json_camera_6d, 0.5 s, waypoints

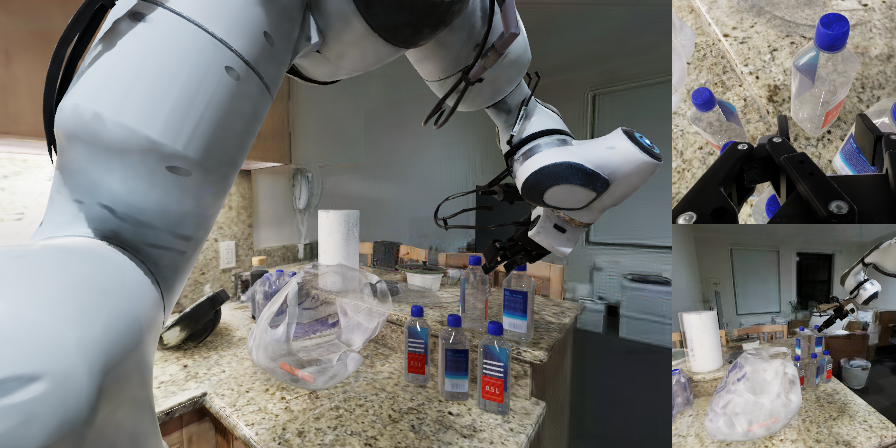R 356 97 717, -21 61 77, 97 1 26, 53. Camera 435, -1 -100 -7
{"arm": {"position": [0.356, 0.097, 0.717], "rotation": [-0.153, -0.796, 0.586, 0.965, 0.007, 0.261], "gripper": 0.053}}

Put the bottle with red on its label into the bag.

{"arm": {"position": [0.352, 0.185, 0.633], "rotation": [-0.135, -0.963, 0.233, 0.910, -0.028, 0.414], "gripper": 0.053}}
